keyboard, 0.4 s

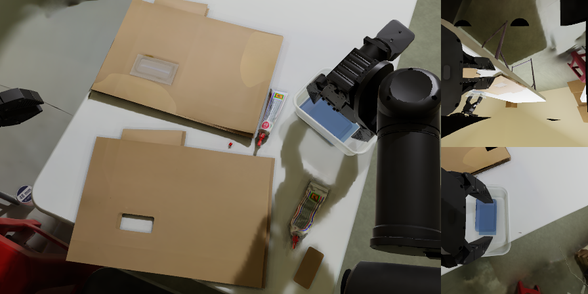R 245 757 340, 11 98 15, 70 3 -72, 99. L -360 696 341, 69 53 50, 43 -85 30, 19. Camera 767, 0 94 34, 100 0 0

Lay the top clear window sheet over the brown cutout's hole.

R> f3
